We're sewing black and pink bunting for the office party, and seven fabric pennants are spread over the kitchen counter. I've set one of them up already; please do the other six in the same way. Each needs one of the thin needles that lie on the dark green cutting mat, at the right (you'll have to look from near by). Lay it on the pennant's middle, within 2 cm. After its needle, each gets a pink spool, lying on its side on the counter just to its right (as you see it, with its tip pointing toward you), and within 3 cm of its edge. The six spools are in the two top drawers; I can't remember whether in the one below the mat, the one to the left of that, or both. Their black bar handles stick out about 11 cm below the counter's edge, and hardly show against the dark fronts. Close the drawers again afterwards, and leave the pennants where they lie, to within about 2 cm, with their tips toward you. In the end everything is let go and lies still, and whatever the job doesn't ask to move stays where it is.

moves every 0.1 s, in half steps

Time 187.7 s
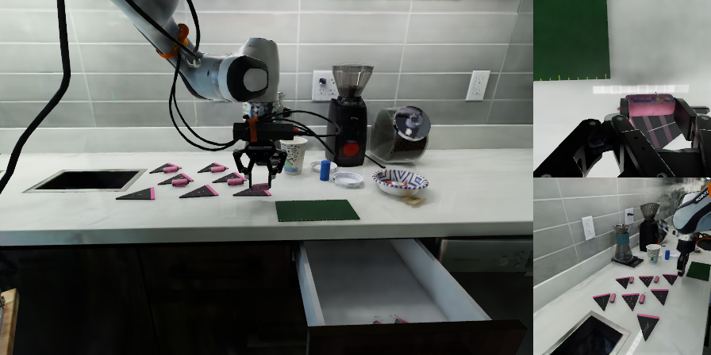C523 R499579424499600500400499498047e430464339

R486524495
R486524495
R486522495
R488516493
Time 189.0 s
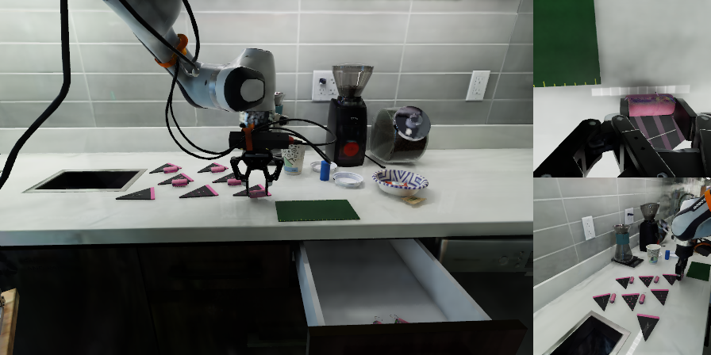C523 R497584424499600500400499500047e430465340

R500492493
R501492496
R500494497
R498498499
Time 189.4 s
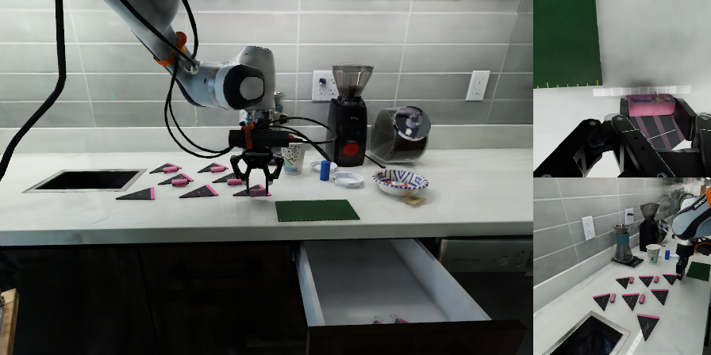C523 R497582423500600500400500500047e429464339

hold
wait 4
R500510500
R500520500
R502520501500498500514
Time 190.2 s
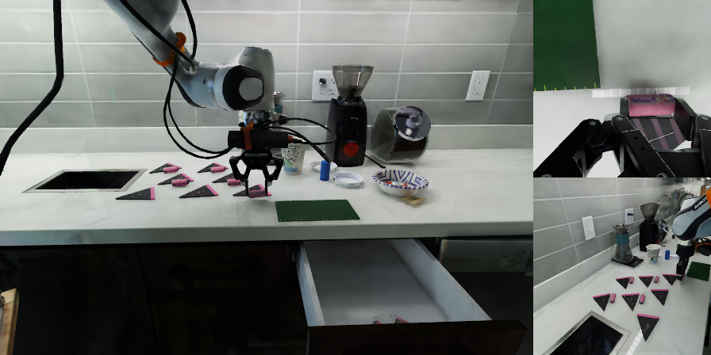C523 R496583423499600499400499500047e429464339

R502516504500498500508
R505512506501498498508
R505510506
R505510506
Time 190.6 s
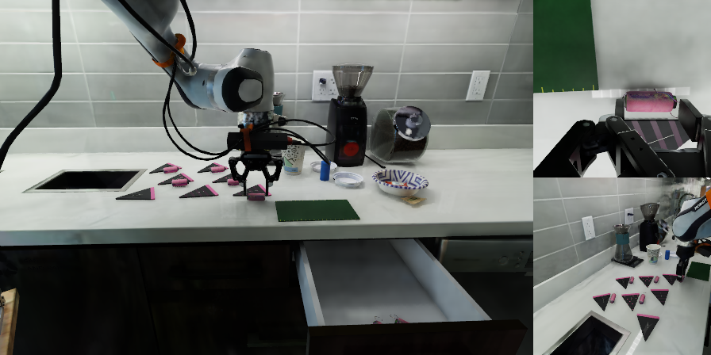C523 R496584422499600500400499500055e429464339

R505510506
R505510506
R505508504
R505506504
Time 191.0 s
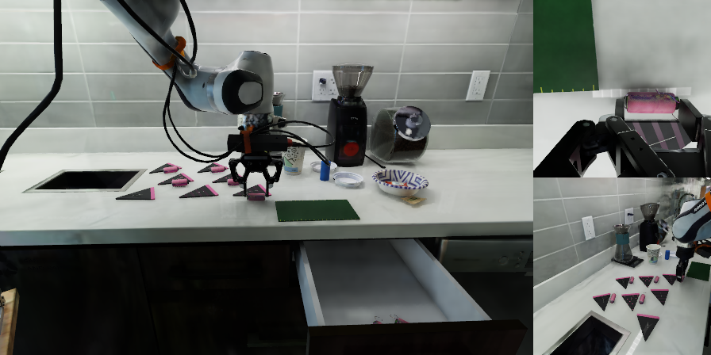C523 R496585423500600500400500499055e429465340

R505502504
R503498502
R503476502
R503452502
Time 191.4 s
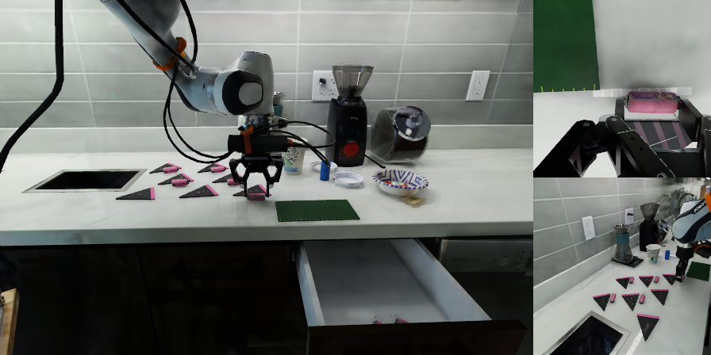C523 R497585423500600500400500499055e430465339

R517440483
R528434459
R541446434498498503482
R549462420496496505482
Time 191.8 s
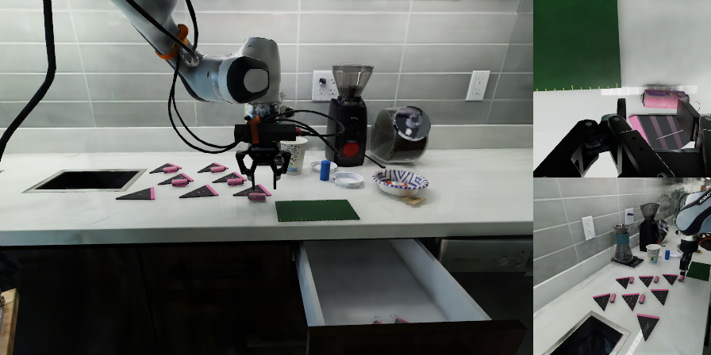C523 R503578420502600501400502500047e429463337

R551478414498494506485
R547488416498494506495
R543490418500494507500
R539490420500494507500
